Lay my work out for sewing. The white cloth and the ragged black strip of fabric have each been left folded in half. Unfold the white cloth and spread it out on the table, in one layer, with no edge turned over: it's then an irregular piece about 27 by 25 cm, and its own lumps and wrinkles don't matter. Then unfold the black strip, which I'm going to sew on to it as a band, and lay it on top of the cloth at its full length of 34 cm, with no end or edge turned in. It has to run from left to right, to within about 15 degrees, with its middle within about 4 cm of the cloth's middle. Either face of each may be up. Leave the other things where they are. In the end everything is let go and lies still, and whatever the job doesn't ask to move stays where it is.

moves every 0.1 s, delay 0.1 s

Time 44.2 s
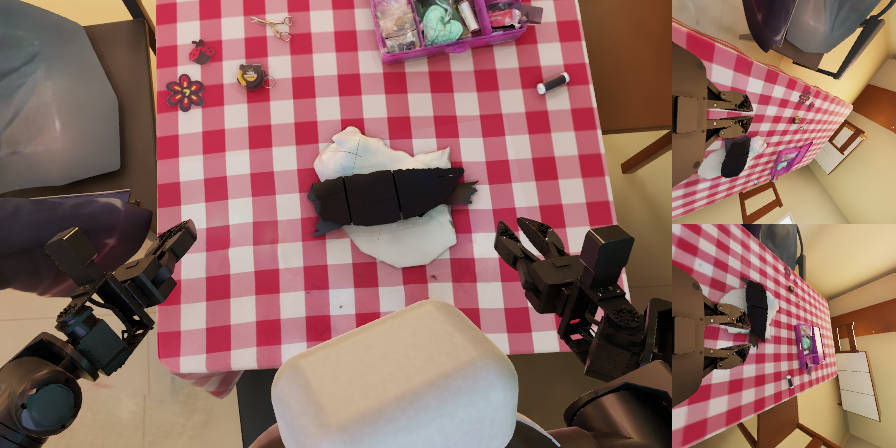C578 R568730302475564573597517518028e636628261 L443742304528561574583446513005e392672182

hold
hold
hold
hold
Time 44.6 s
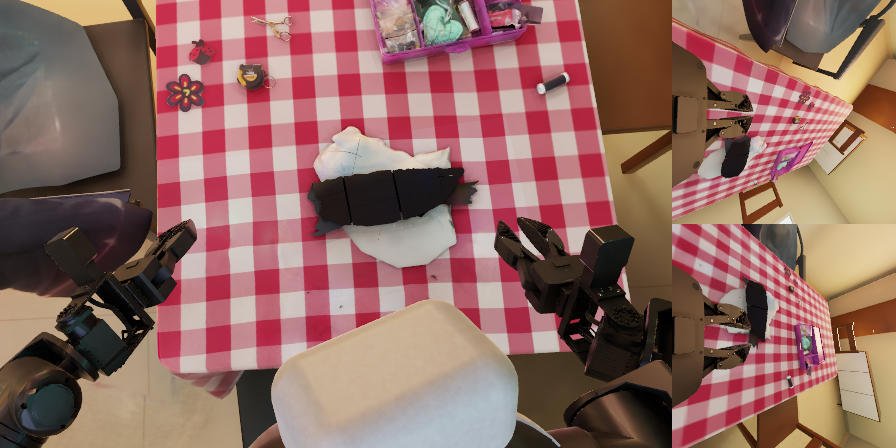C578 R568730302475564573597517519028e636628261 L443742304528561574583446513005e392672182

hold
hold
hold
hold
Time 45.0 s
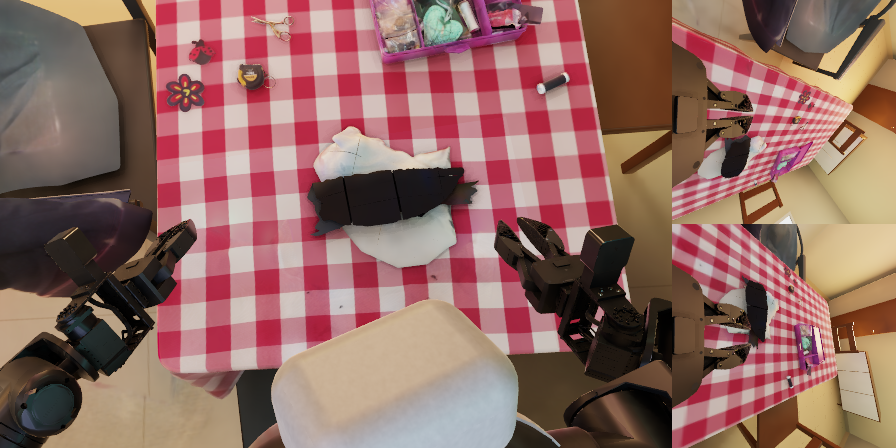C578 R568730302475564573597517519028e636628261 L443742304528561574583446513005e392672182

hold
hold
hold
hold
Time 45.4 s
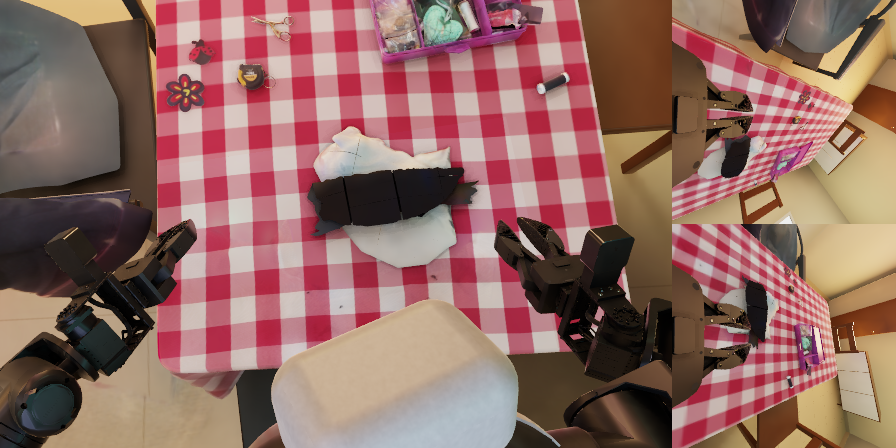C578 R568730302475564573597517519028e636628261 L443742304528561574583446513005e392672182

done
